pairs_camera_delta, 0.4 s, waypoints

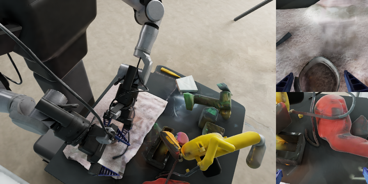R -51 221 653, 79 54 29, -30 76 -58, 103. L -111 192 843, -35 93 4, -90 -35 27, 69. Camera 804, 0 -62 -79

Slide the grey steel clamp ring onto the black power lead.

R: position x=-43 y=-22 z=+49 rotation rx=-0.3 ry=-1.8 rz=-3.7 grip=-5 | L: position x=+34 y=-58 z=+1 rotation rx=+2.8 ry=-0.1 rz=-2.2 grip=-14
